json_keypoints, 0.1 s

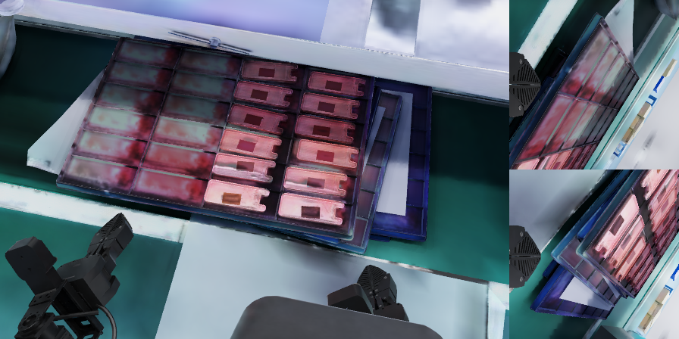R 405 -69 57, 84 14 -52, 40 -80 44, 0. L 396 340 81, 91 1 -40, 22 -86 47, 0. Camera -52 19 990, 55 12 -83, 22 -98 0
{"right": {"points": [304.2, -85.4, 119.5, 401.4, -60.5, 52.9, 409.5, -76.6, 61.7]}, "left": {"points": [286.6, 338.0, 129.8, 398.5, 331.0, 85.9, 394.1, 348.1, 76.5]}}

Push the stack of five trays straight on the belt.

{"right": {"points": [307.0, -72.8, 114.7, 404.7, -47.3, 49.0, 413.0, -62.9, 58.4]}, "left": {"points": [289.4, 345.5, 129.6, 401.1, 339.9, 85.0, 396.2, 356.6, 75.1]}}
